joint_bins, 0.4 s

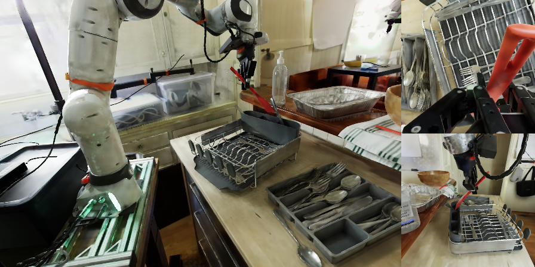R joints 20 21 13 -87 -20 87 27, 528 236 313, -15 -41 -90, -19 91 -38, 21. Camera 283 -563 507, 4 90 -43, 99 -10 -11

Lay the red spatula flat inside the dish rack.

130 88 123 60 122 176 207 0
